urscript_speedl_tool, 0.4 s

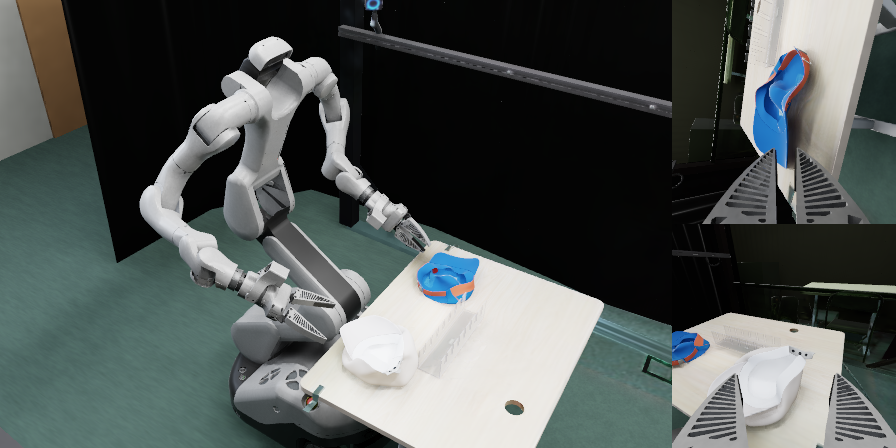R -24 1141 1222, 89 42 -15, -17 0 -99, 119. L 292 1263 1719, 75 50 -44, -50 86 13, 24. Base. Camera 1321, 0 56 83, 100 0 0

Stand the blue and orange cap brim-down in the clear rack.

speedl(in_tool([0.000, 0.000, 0.000, 0.00, 0.00, 0.00]), a=5) # right
rq_move(2) # right
speedl(in_tool([-0.010, 0.001, 0.015, 0.00, -0.01, 0.01]), a=5) # left
rq_move(204) # left
set_base([0.001, 0.000, 0.000])
